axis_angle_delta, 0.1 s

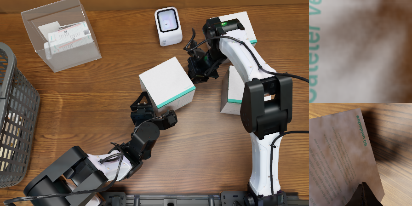R 387 -61 94, -25 53 -81, 11 -82 -57, 0. L 316 79 109, 95 -6 -32, -32 -17 -93, 62. Camera 30 24 915, 33 3 -94, -1 -100 -4

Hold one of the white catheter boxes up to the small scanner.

right position: 1.2 2.2 7.2; rotation: 0.89 -0.44 -0.14 11.2
left position: 3.2 -6.2 5.6; rotation: -0.23 -0.20 -0.95 12.6; gripper: 6.2
